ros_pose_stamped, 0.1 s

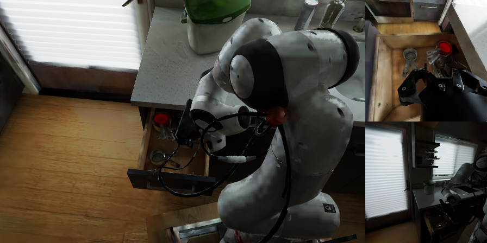R 422 135 -56, 39 48 -78, 87 -48 14, 58. Camera -125 238 881, 54 -11 -84, -19 -98 1
pose: {position: {x: 0.4219, y: 0.1347, z: -0.0558}, orientation: {x: -0.800, y: -0.501, z: -0.311, w: 0.106}}
gripper: {position: 0.0582}

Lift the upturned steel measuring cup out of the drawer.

pose: {position: {x: 0.4440, y: 0.1295, z: -0.0647}, orientation: {x: -0.831, y: -0.413, z: -0.357, w: 0.105}}
gripper: {position: 0.0584}
